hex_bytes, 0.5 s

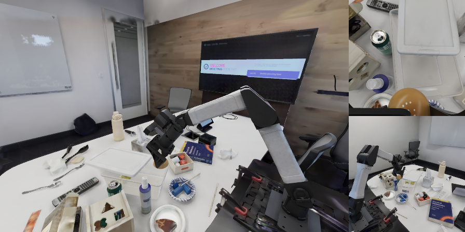R -50 418 541, -55 82 17, 32 2 95, 68. Camera 648, 1 34 94, 100 -3 0

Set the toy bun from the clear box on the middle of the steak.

53C60B9227E07CA7FDA22
